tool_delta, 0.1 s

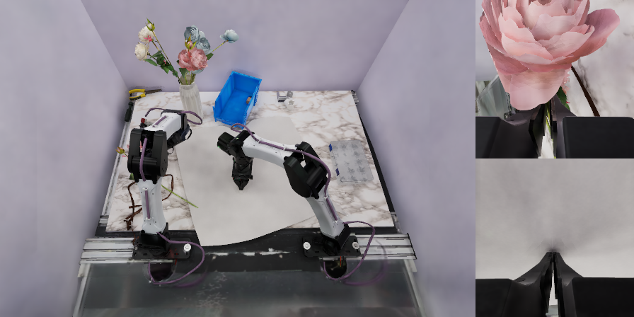R 24 947 403, 3 100 -7, 99 -4 -11, 0. L -351 878 462, -85 48 -22, 26 74 62, 3. Camera 970, 1 87 49, 100 -1 0

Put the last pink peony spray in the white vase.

R502509530493502500500 L493495496501497504497
